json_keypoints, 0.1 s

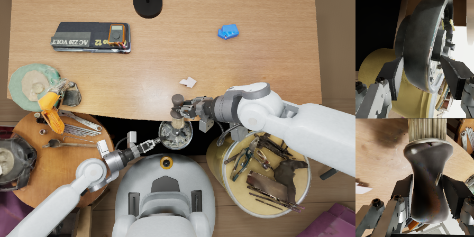R 391 -53 246, 14 61 -78, -53 71 46, 37. L 272 11 109, 37 -80 -47, 20 -43 88, 47. Camera 306 -21 871, 7 -5 -100, -1 -100 5
{"right": {"points": [373.7, -126.6, 339.7, 405.8, -73.6, 233.1, 375.9, -33.2, 259.3]}, "left": {"points": [227.2, 106.6, 165.3, 278.3, -3.7, 138.4, 265.1, 24.8, 79.4]}}

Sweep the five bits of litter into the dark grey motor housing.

{"right": {"points": [361.7, -126.2, 367.2, 383.3, -59.7, 269.1, 372.7, -45.5, 278.4]}, "left": {"points": [227.1, 106.4, 165.4, 274.0, 5.4, 119.2, 269.4, 15.3, 98.7]}}
